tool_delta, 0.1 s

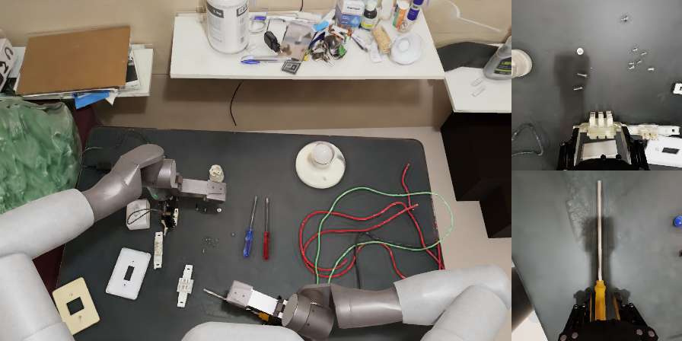R 40 1171 151, -25 96 12, 39 -1 92, 34. L -207 1136 410, 0 100 0, -4 0 -100, 62. Camera 1198, 0 91 42, 100 0 0

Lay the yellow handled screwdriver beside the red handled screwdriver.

R498498509500500501501 L500500500500500500501
